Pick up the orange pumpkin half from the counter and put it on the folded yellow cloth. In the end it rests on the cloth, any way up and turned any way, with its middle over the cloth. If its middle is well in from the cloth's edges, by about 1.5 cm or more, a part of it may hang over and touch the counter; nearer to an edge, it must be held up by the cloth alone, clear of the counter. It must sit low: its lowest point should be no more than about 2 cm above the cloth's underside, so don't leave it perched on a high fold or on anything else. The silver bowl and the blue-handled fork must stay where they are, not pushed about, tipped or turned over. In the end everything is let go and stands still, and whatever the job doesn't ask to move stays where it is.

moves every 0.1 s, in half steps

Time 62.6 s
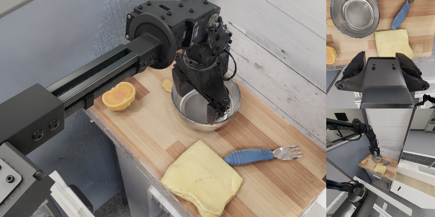C558 R511618328507600500439504579052

R485504511503498501500
R473502526509496501500
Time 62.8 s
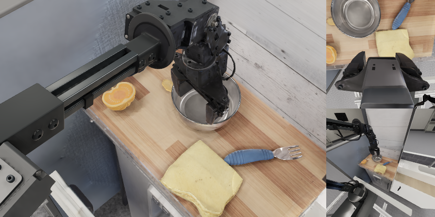C558 R509619328507600501438504578052

R456508540509494501500
R448512547509494501500
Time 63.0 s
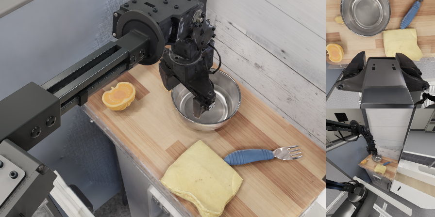C558 R505620332506600503437502578052

R447512545509494501500
R449514542509494501500
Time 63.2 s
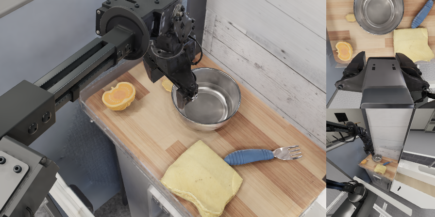C558 R499621336506600506436499577052

R447520545507494502500
R446526545506494504500
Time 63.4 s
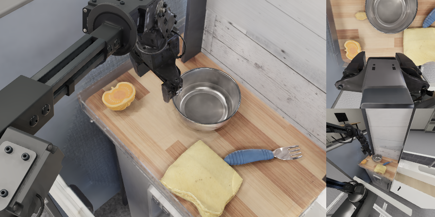C558 R496622340506600508435498576052

R447532545508494504500
R451536542507496502500
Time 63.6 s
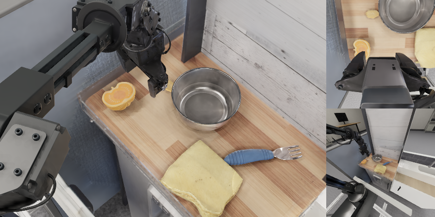C558 R489626345504599511434494575052

R452538539505494503500
R470522525505496503500
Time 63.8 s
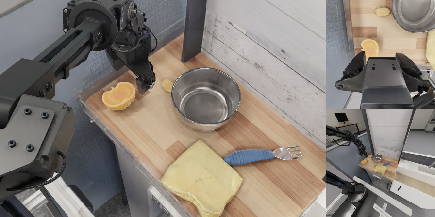C558 R486629348503599512433493574052

R480524517505498503500
R483528518507498502500
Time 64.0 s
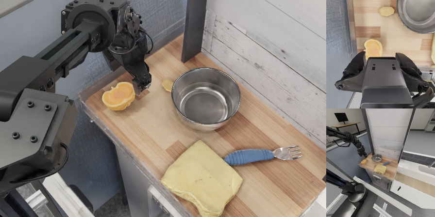C558 R483632350502599514432491573052

R480530517
R484524516503498501500
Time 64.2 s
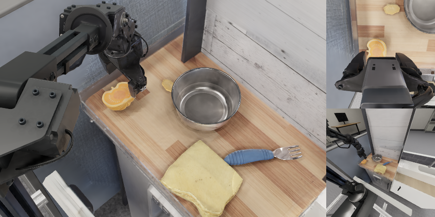C558 R482635351502599514432491572052

R490516514
R492516509
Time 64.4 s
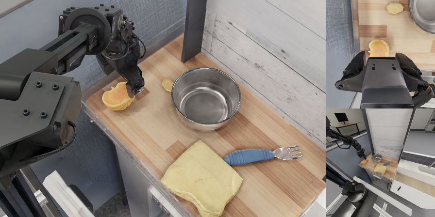C558 R481637352501599514431490572052

R496514508
R496514506
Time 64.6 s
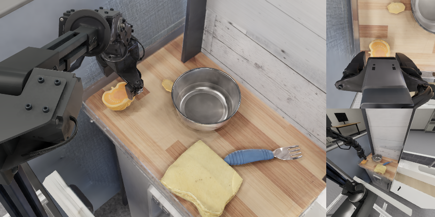C558 R480639352501599514431490572052

R496512506
R498512507
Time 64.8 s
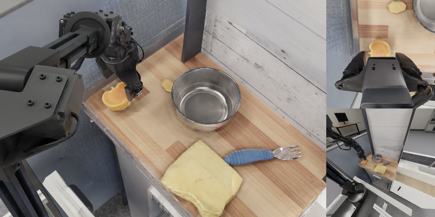C558 R480640352501599514431490572052

R498514507
R497508505
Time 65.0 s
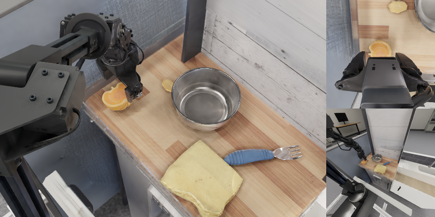C558 R480642352501599514431491572052

R499502504
R500498506
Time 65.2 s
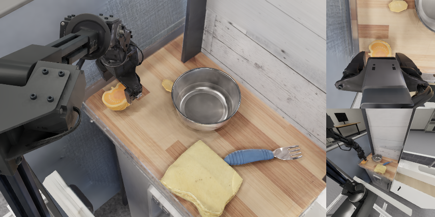C558 R480642352501599514431491572052

R500496506
R499498504
R499498504
R500498506
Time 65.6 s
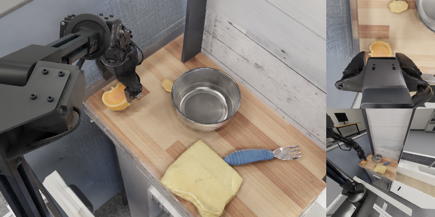C558 R480642352501599515431490572052

hold
hold
R497506505
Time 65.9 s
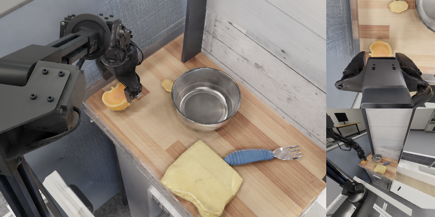C558 R480642352501599515431490572052

R497514505
R497522503
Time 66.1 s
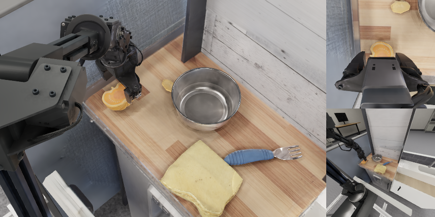C558 R479643353501599515431490572052

R499528503
R497526499
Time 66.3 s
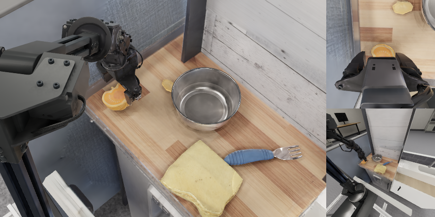C558 R479646354501599516431489572052

R497522497
R497514499
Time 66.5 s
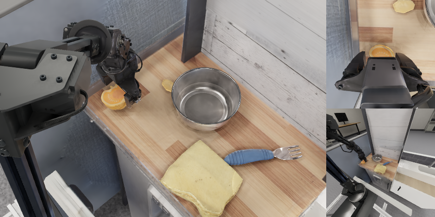C558 R479648354501599516431489572052

R499514498
R499514498
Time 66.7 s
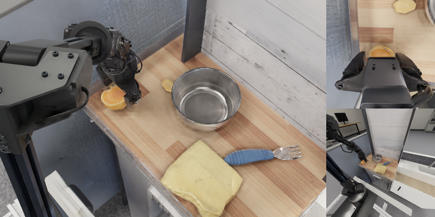C558 R479649354501599516431489572052

R499516498
R499516498
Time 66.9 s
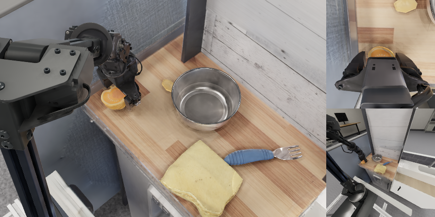C558 R479650354501599516431489572052

R499512498
R499506498500498500460
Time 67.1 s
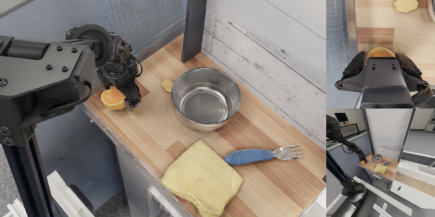C558 R479651354501599516431489572048

R499502498500498500460
R499502498500500500460
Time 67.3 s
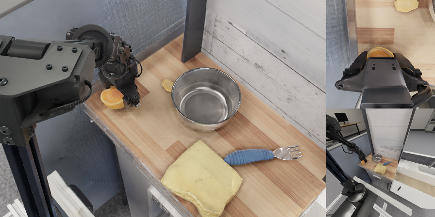C558 R479651354501599516432489572043

R501502496500500500460
R499500498500498500460
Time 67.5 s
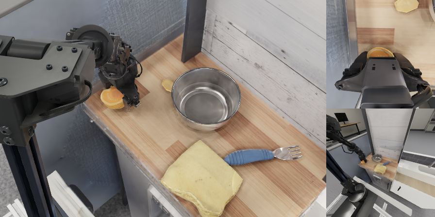C558 R479651354501599516432489572043

hold
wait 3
R503480497
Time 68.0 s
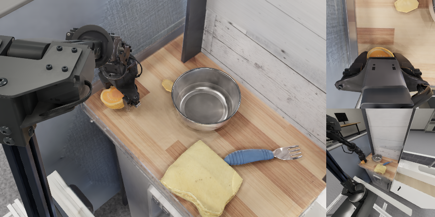C558 R479651354501599516432489572043

R504460494
R530448469
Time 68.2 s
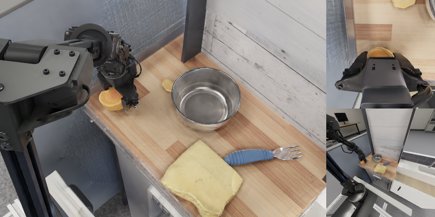C558 R479649352500599514431490572043

R556438454
R567452448
